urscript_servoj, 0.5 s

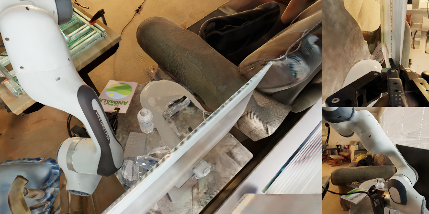R joints -3 68 -22 -84 50 76 -83, 439 -5 135, -52 79 -33, -21 26 94, 5. Camera 797 -120 814, -30 34 -89, 75 67 0
servoj([-0.0559, 1.1824, -0.3840, -1.4745, 0.8716, 1.3249, -1.4418])
rq_move(241)

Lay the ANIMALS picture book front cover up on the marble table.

servoj([-0.0949, 1.3478, -0.3326, -1.3013, 0.9050, 1.3997, -1.4264])
rq_move(255)
